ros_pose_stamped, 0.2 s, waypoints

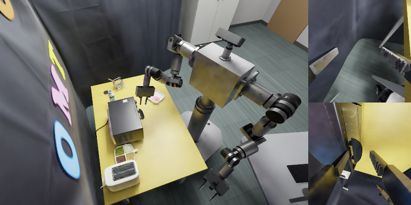R 440 -321 240, 38 19 -91, -89 36 -29, 38. L 501 445 81, 74 3 -67, 2 -100 -3, 78. Base. Camera 878 364 1283, -39 -48 -79, -78 63 0
right_pose: {position: {x: 0.4396, y: -0.3210, z: 0.2403}, orientation: {x: -0.565, y: 0.796, z: -0.034, w: 0.212}}
right_gripper: {position: 0.0382}
left_pose: {position: {x: 0.5010, y: 0.4448, z: 0.0808}, orientation: {x: -0.913, y: -0.001, z: -0.408, w: 0.018}}
left_gripper: {position: 0.0778}
base: {forward: 0.0000, left: 0.0000, turn_left: 0.000}

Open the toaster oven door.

right_pose: {position: {x: 0.4405, y: -0.3208, z: 0.2401}, orientation: {x: -0.565, y: 0.796, z: -0.034, w: 0.214}}
right_gripper: {position: 0.0365}
left_pose: {position: {x: 0.5005, y: 0.4444, z: 0.0780}, orientation: {x: -0.913, y: -0.002, z: -0.407, w: 0.017}}
base: {forward: -0.0001, left: -0.0001, turn_left: -0.001}
